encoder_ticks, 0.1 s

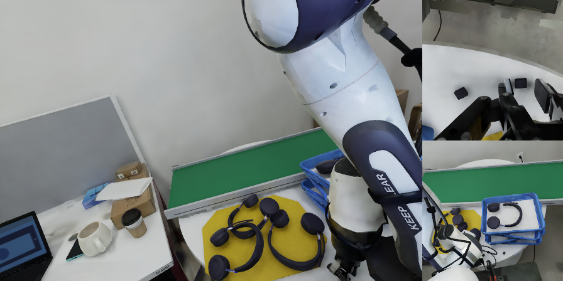R joints 29 44 -28 -161 -41 209 35, 272 26 23, 0 0 -100, -19 98 0, 33. Camera 58 315 599, 90 -17 -40, -28 -93 -24
2373,2552,1732,215,1581,4424,2447,33

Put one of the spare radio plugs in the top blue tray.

2366,2565,1739,219,1593,4431,2430,32
